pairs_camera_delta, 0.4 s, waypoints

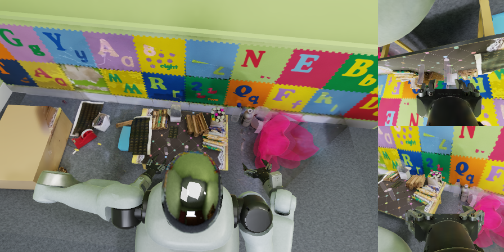R 329 185 1189, -20 -42 89, 97 -21 12, 102. L -158 182 1319, 36 -51 79, -91 -36 18, 53. Camera 1342, 2 -48 -88

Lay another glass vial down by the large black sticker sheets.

L: position x=-2 y=-1 z=+12 rotation rx=-1.7 ry=-1.7 rz=-1.5 grip=+1
